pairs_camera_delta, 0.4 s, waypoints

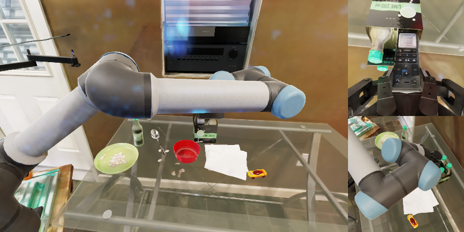R 129 -42 768, -3 17 98, -100 3 -3, 42. Camera 549, -1 -86 -50

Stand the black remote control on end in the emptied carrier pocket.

position x=+0 y=+23 z=+13 rotation rx=+0.0 ry=+0.1 rz=+0.0 grip=-40
